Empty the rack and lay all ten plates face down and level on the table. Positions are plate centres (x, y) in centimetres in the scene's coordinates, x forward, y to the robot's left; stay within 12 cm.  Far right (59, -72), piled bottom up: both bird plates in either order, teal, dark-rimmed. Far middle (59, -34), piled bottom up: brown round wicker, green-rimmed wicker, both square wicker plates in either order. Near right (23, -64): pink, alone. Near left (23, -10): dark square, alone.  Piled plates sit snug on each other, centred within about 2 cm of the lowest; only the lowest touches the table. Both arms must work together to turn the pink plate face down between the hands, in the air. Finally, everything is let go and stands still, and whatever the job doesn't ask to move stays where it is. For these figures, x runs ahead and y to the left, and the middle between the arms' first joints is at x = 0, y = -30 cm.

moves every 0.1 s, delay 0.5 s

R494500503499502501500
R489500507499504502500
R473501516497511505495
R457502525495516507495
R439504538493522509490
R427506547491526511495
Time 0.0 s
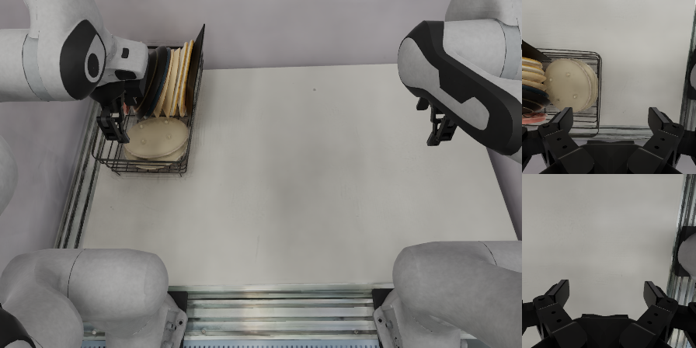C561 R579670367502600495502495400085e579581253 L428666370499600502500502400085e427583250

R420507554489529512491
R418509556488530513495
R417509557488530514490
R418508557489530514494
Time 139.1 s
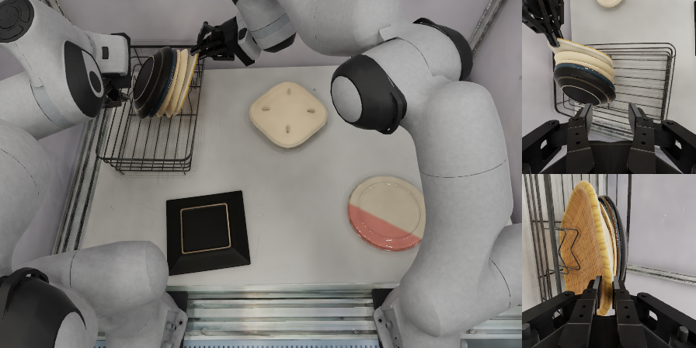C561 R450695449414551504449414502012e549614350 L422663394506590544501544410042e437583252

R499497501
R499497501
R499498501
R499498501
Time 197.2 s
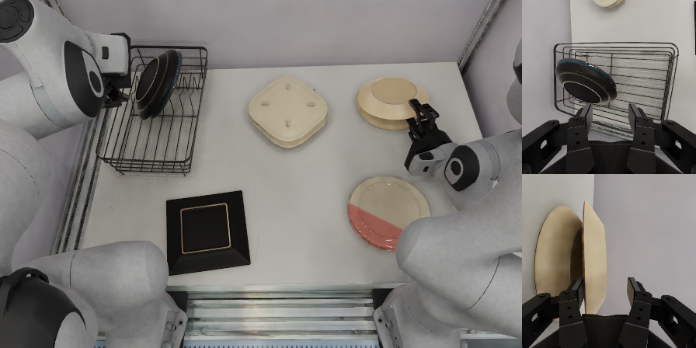C561 R596723420474512596497401512048e608597337 L422663394506590544501544410042e437583252

R505515488490499496500
R506515482489500496500
R506514480489500497500
R504512479490499497500
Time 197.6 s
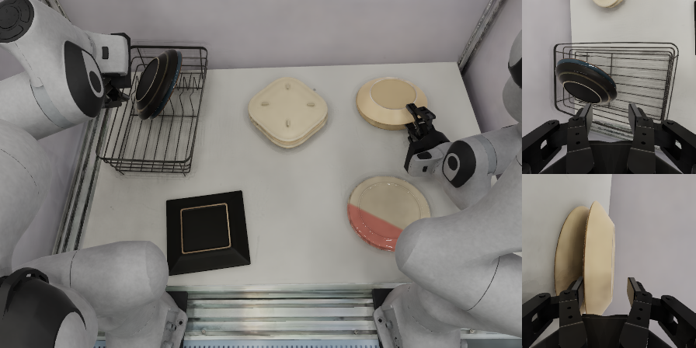C561 R596728420474522594493402521048e606597337 L422663394506590544501544410042e437583252

R502510484493499498500
R500509488495499498500
R498510492496498499500
R498511493496498499500
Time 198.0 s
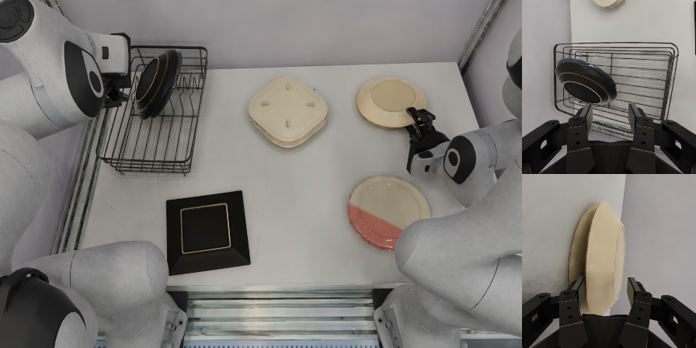C561 R598731417475532592490405530048e605595336 L422663394506590544501544410042e437583252

R498512494497498499500
R498512494497498499500
R498510495497498499500
R497509497
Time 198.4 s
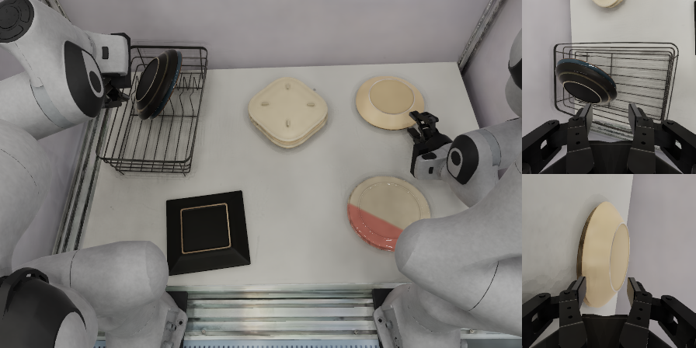C561 R599731415476535591489406533048e604593334 L422663394506590544501544410042e437583252

R498507499
R499505500
R500504500
R501504501
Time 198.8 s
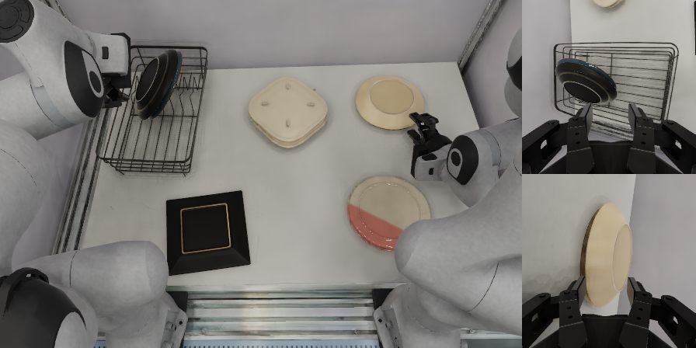C561 R599732414476536590488407535048e603593334 L422663394506590544501544410042e437583252

R501503502
R501502502
R501500503
R501500503
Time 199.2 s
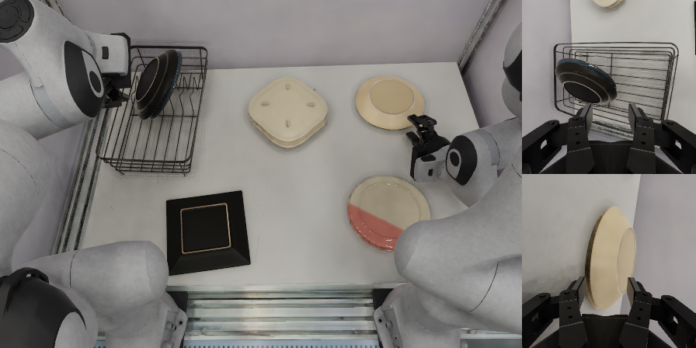C561 R598733413475538589487408536048e602593334 L422663394506590544501544410042e437583252

R501499502
hold
hold
hold
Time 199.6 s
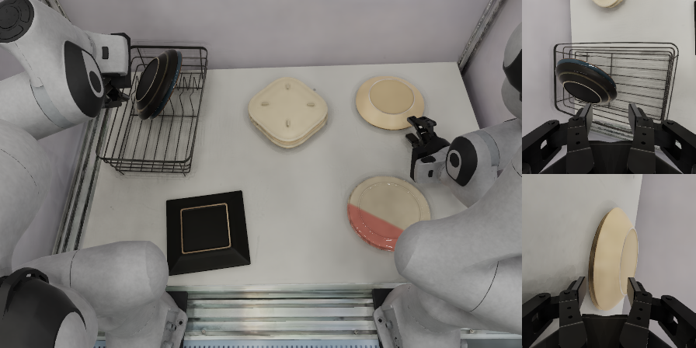C561 R598734413475539589487408537048e602594335 L422663394506590544501544410042e437583252

hold
R500493499
R501486498
R500467496
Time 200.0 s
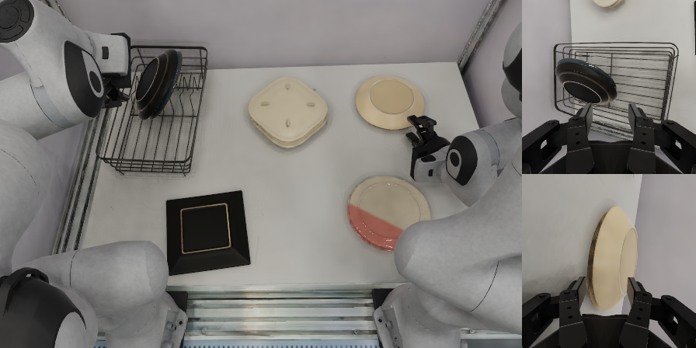C561 R598734413475538589487408536048e602594335 L422663394506590544501544410042e437583252

R499447494
R476439497501494501500
R452436499502488501500
R425447504502482502500
R410462507501478502500
R403474510501476502500
R403481513501476502500
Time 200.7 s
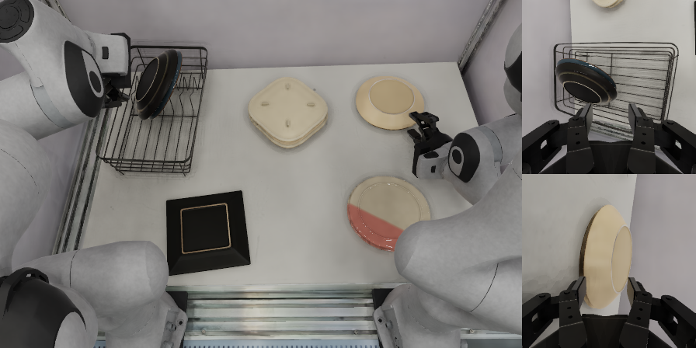C561 R598727415473537589488407535048e600590331 L422663394506590544501544410042e437583252

R407484517501477502500
R409485520501477502500
R410487522501477502500
R410490523501477502500
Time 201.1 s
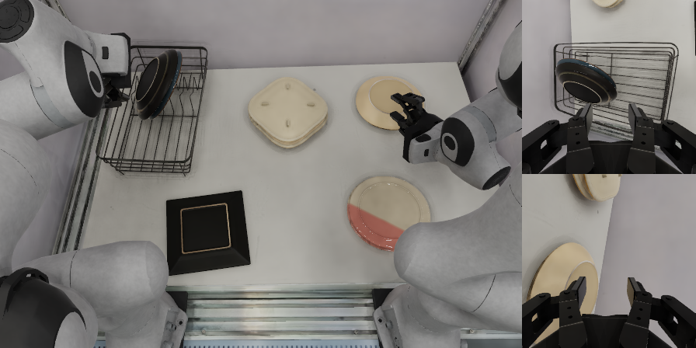C561 R575713418454533582485405529048e592584324 L422663394506590544501544410042e437583252

R410492524501477502500
R409494525501477502500
R409494526501477502500
R408494527502477502500
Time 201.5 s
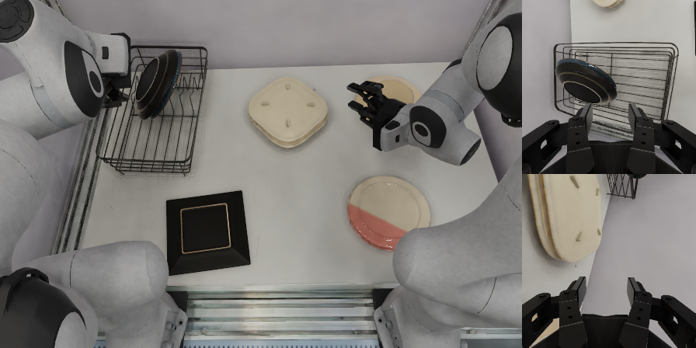C561 R550708422436529571483404523048e586584326 L422663394506590544501544410042e437583252

R408493528502477502500
R407493528502478502500
R407492529502478502500
R406491529503478503500
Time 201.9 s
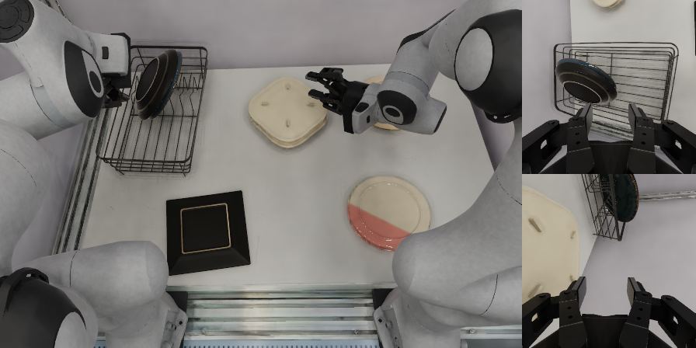C561 R520702429417524550482403516048e581589334 L422663394506590544501544410042e437583252

R408491529503479503500
R410491529503480504500
R421494525502484504500
R430496521502488504500
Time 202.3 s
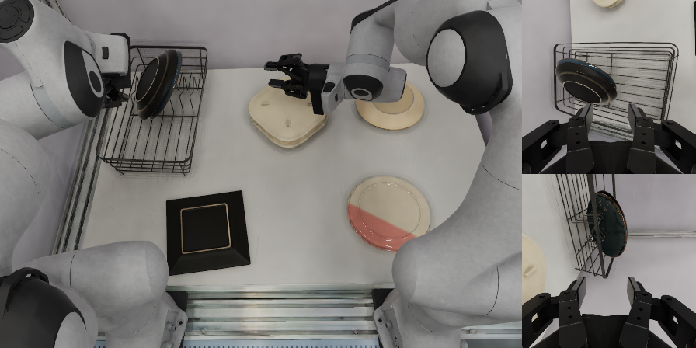C561 R496699434407521530482402510048e577596342 L422663394506590544501544410042e437583252

R448499515502493503500
R462499509501496502500
R477497506
R487494504
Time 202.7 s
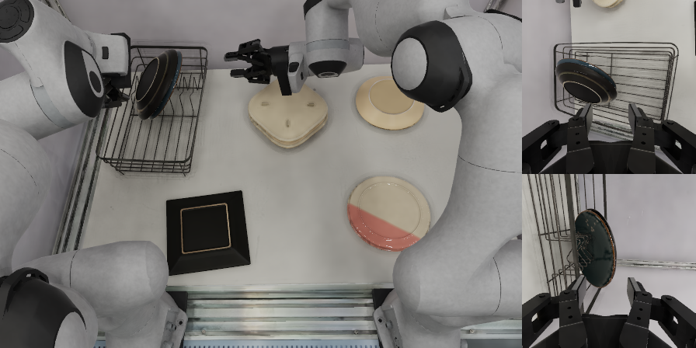C561 R470696440402519509482402504048e569607352 L422663394506590544501544410042e437583252

R492492503
R493492501
R493492500
R493493500
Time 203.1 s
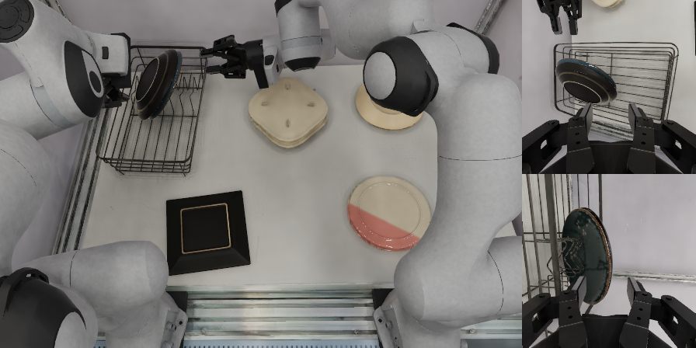C561 R455698444401516501484401502048e563618357 L422663394506590544501544410042e437583252

R493494499
R494495499
R496497498
hold
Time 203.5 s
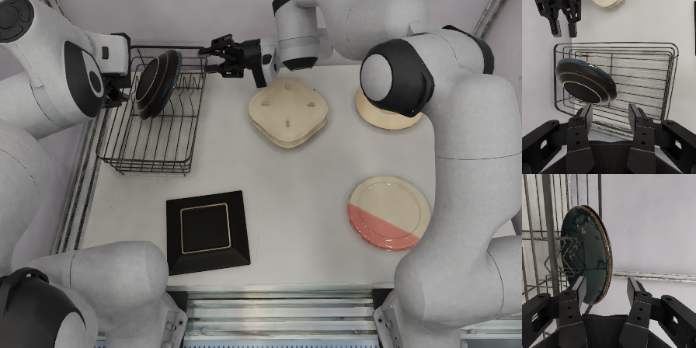C561 R455698445401516501484401502048e562619358 L422663394506590544501544410042e437583252

hold
R502500501
R502500500
hold
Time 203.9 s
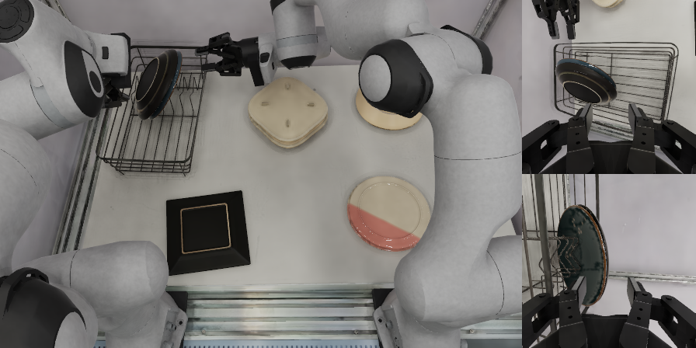C561 R453696444401516500484401501048e561619358 L422663394506590544501544410042e437583252

hold
hold
hold
hold
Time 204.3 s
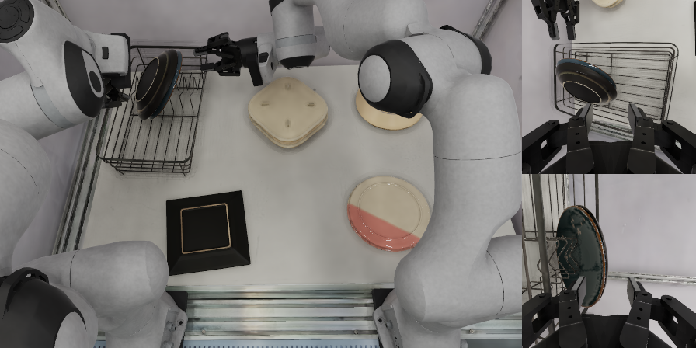C561 R453696444401516500484401501048e561619358 L422663394506590544501544410042e437583252

hold
hold
hold
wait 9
R495501500501501501500
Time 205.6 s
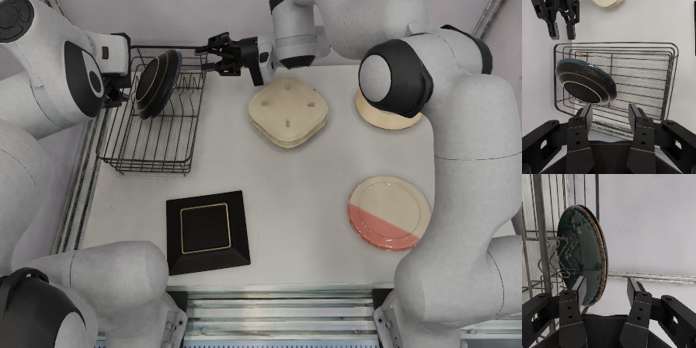C561 R453696444401516500484401501048e561619358 L422663394506590544501544410042e437583252

R489502499
R480504498501502502500
R473506498501503502500
R469508499501503503500
R467510501501503503500
R468510505502502503500
R470510510502502503500
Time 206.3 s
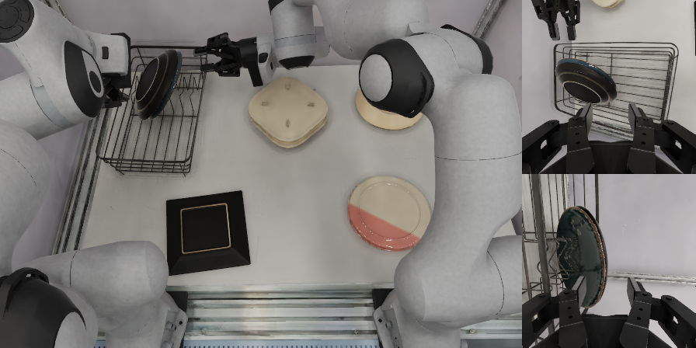C561 R452696444401516500484401502048e561619357 L422663394506590544501544410042e437583252

R473508513503502503500
R476508514502503503500
R479507513502503503500
R481506512501503503500
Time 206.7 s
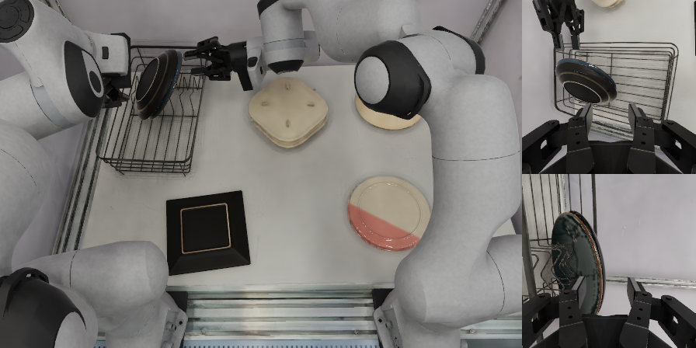C561 R444697440401516501484401503048e558620357 L422663394506590544501544410042e437583252

R485505512501502503500
R488505511501502503500
R491504511501502503500
R492505510501502502500
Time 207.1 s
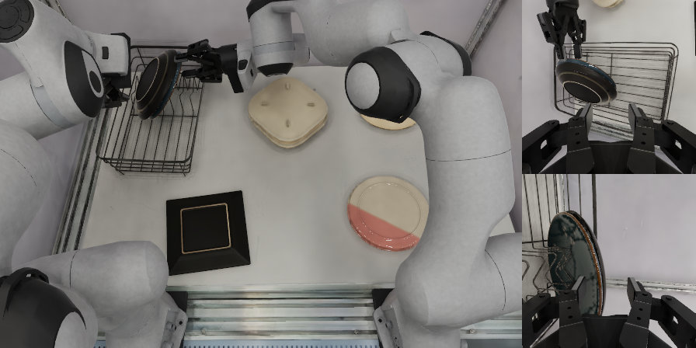C561 R439698440401516501484401502048e555622357 L422663394506590544501544410042e437583252

R492504510501502502500
R492504509501502502500
R492504509
R494504507
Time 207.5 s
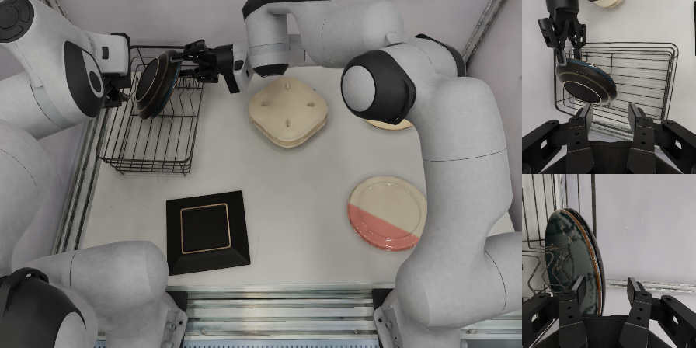C561 R438698441401516501484401502048e554624358 L422663394506590544501544410042e437583252

R497502505
R500500503
R501498501
R502497500
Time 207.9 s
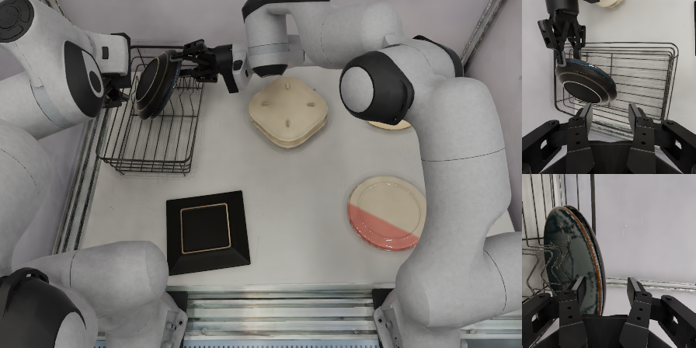C561 R436698442401515503485401502048e553625358 L422663394506590544501544410042e437583252

R502498498
R501499497
R501499497
R501499497
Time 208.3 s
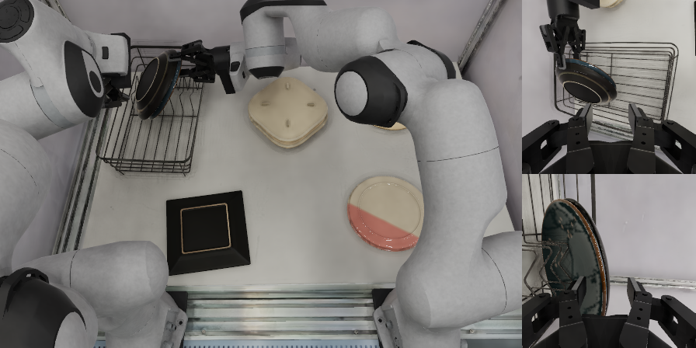C561 R435700444401514504486401501048e552628359 L422663394506590544501544410042e437583252

R501499497
R502499497
R502499498
R502499498
R502499497
R501499497
R501499497
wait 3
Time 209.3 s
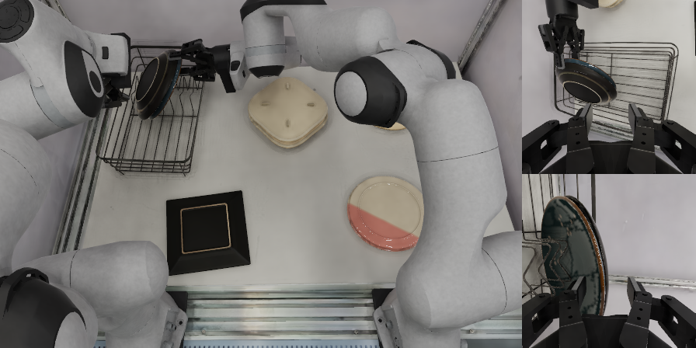C561 R435699444401514504486401501048e552628359 L422663394506590544501544410042e437583252

hold
R500497501500500505482
R499493501500500510482
R497491501500500513483
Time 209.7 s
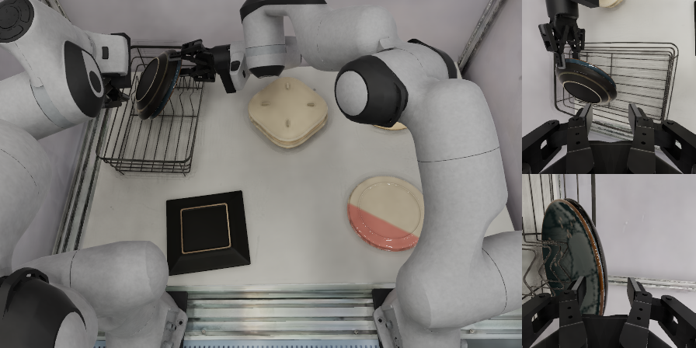C561 R435699443401514503486401501048e552627358 L422663394506590544501544410042e437583252

R496492502501500515500
R493491503501500515488
R491489504501500515488
R492489506500500511489
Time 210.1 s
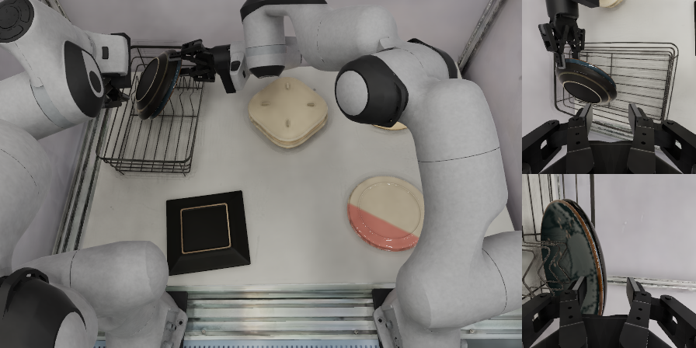C561 R435698443401513503487401501040e552627358 L422663394506590544501544410042e437583252

R493487509500501509500
R494488510501501507500
R494488510501501506500
R494488510501501506500
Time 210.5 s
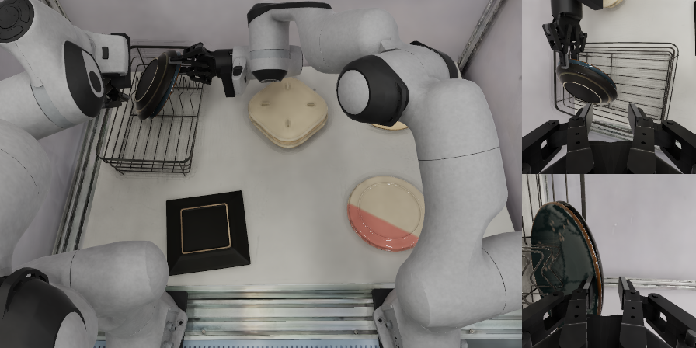C561 R435698441400502503498400501019e554629360 L422663394506590544501544410042e437583252

R494488510501501506500
R496490509501501505500
R498493508500501504500
R500497505
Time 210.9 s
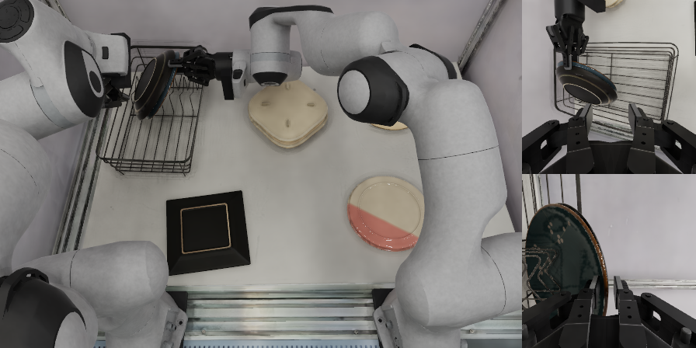C561 R435698441400500503500400501018e554631360 L422663394506590544501544410042e437583252

hold
hold
R500501498
R500501498
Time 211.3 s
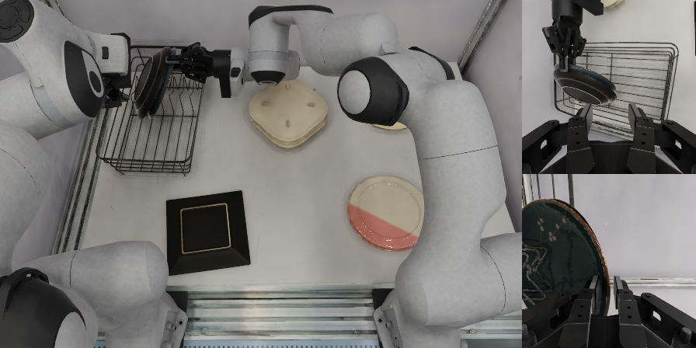C561 R433695443400495504505400500018e554632361 L422663394506590544501544410042e437583252

R500501498
R500502498
R500502498
R500501498
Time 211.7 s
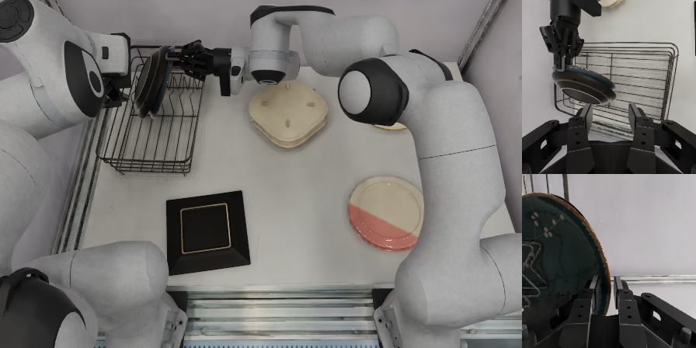C561 R433695444400494504506400501018e555634361 L422663394506590544501544410042e437583252

R500502498
R500502498
R500501498
R500501498
R500501498
R500501498
R500501498
R500501498
R500501498
R500501498
R500501498500499499492
R500501498500499499492
R500501498500499499493
R499498499
R499496500
R499496500
R499496500
R499496500
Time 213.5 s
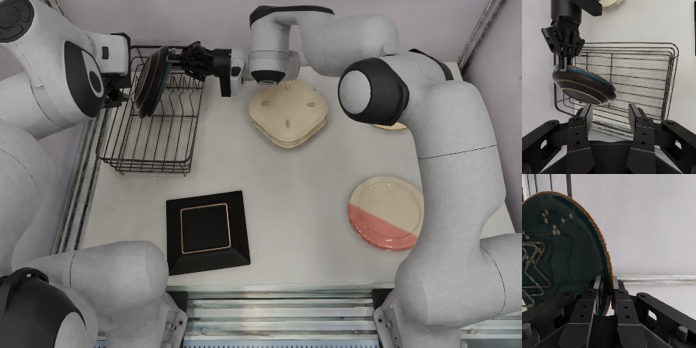C561 R433696443400496504505400501010e554633361 L422663394506590544501544410042e437583252

R499496501
R500496501
R502495501
R503494502
R504490501
R504487501
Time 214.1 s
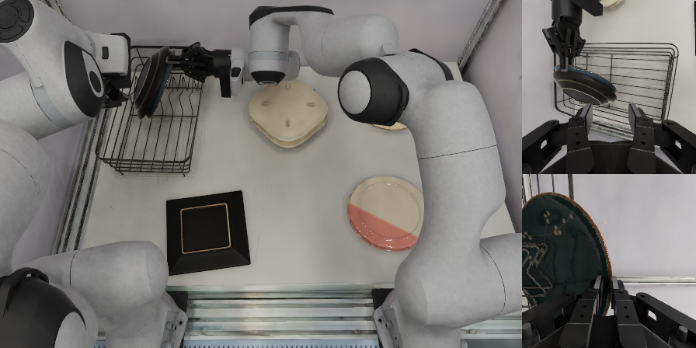C561 R433696443400496504504400500010e554633361 L422663394506590544501544410042e437583252

R504486500
R504486500
R504489499
R504491499
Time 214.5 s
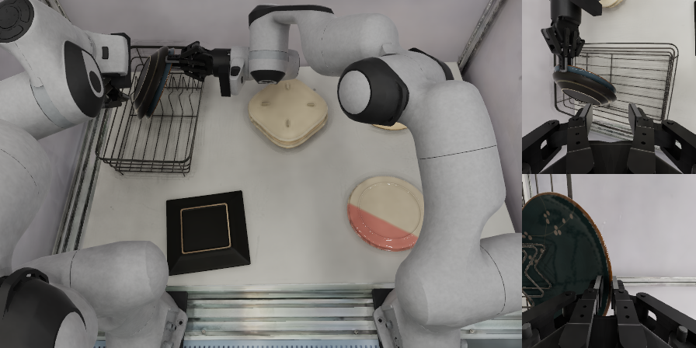C561 R433695443400496503504400501010e554633361 L422663394506590544501544410042e437583252

R507494499499500494492
R510495499499500486492
R512495500499501479492
R511493499499501476493
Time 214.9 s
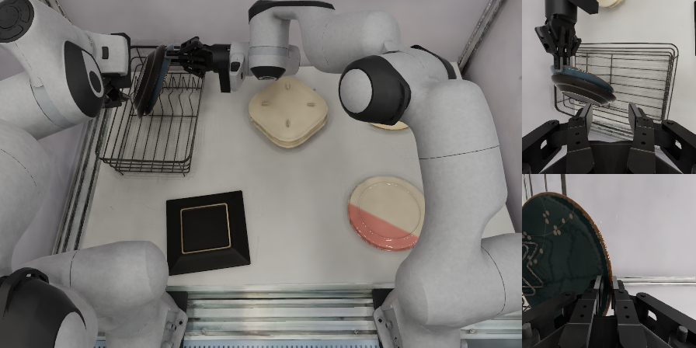C561 R433691444400496503504400500010e554630360 L422663394506590544501544410042e437583252

R507493498500502483493
R503495497500502490494
R502501497500501496495
R502507498500501498495
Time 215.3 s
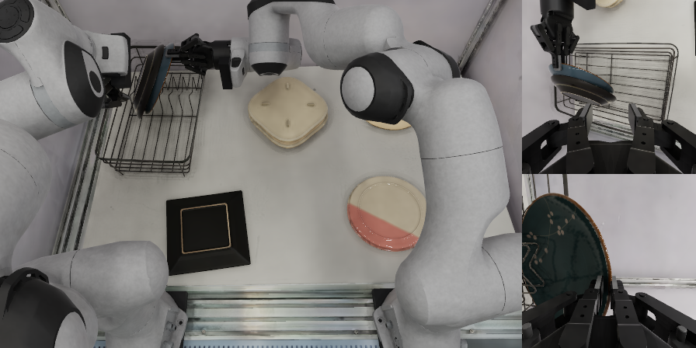C561 R435691444400503502497400501008e554627359 L422663394506590544501544410042e437583252

R502509500
R501507501
R500504502
R499501502
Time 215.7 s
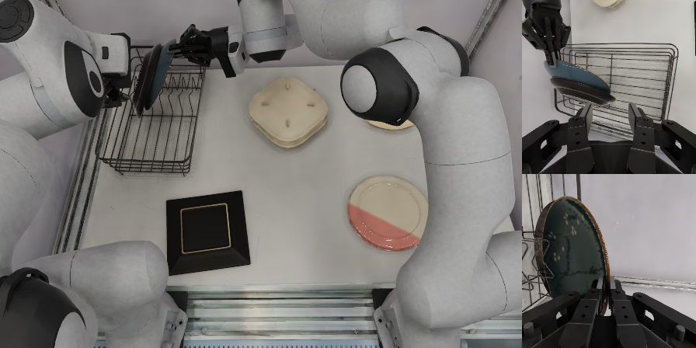C561 R436687444402519503481402501005e553619355 L422663394506590544501544410042e437583252

R499500503
R499500502
R499500502
R499500502
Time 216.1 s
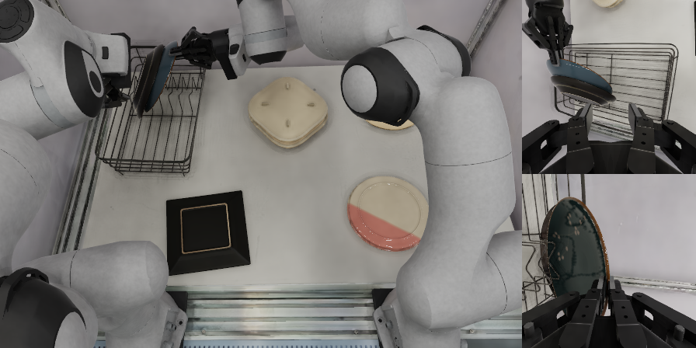C561 R437689443402521503479402502004e553618354 L422663394506590544501544410042e437583252

R499500502
R499499502
R499500502
R499499502
R499499502
R500499502
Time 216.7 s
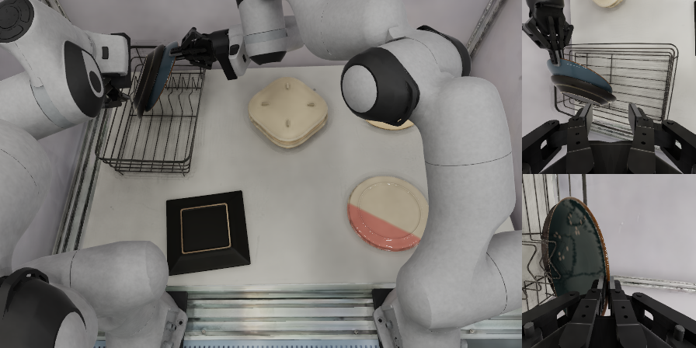C561 R437689443402521503479402502004e553618354 L422663394506590544501544410042e437583252

R499499502
R499498502
R499498501
R499498501
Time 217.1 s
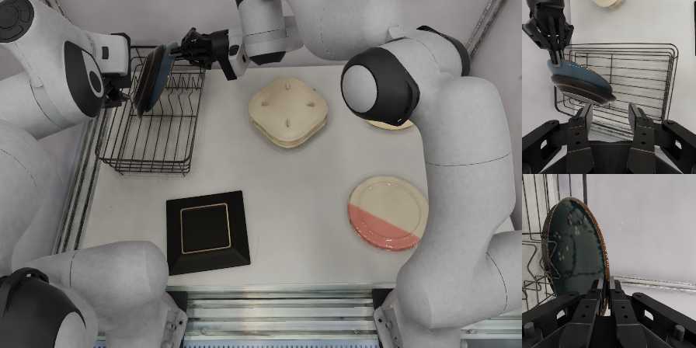C561 R437689443402521503479402501004e553618354 L422663394506590544501544410042e437583252

R499498500
hold
R503497500500500503496
R507497499500500505496
